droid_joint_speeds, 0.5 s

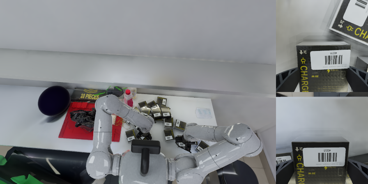R joints -120 45 77 -134 -34 -19 24, 236 -301 70, 0 -1 -100, 0 100 -1, 74. L joints 160 86 -135 -110 24 -27 -36, 275 -6 30, 0 0 -100, 71 70 0, 74. Camera -94 30 1226, 55 3 -84, 8 -100 1

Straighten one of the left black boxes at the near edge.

[0.00, 0.00, 0.00, 0.00, 0.00, 0.00, 0.00, 0.64, -0.07, 0.04, 0.03, -0.02, -0.36, 0.23, -0.06, 0.63]
